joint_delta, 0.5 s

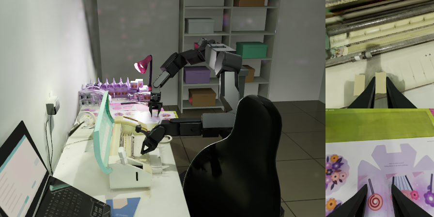R joints -54 55 95 -82 -33 36 -8, 368 -216 20, 10 72 -68, 100 -8 6, 38. L joints 16 -48 -21 85 49 -5 -51, 467 385 62, 56 -14 -82, -25 -97 -1, 16. Camera 502 1789 805, -9 -94 -34, -100 9 0

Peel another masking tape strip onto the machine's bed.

R507502506506501498507501 L500503498498500499499495
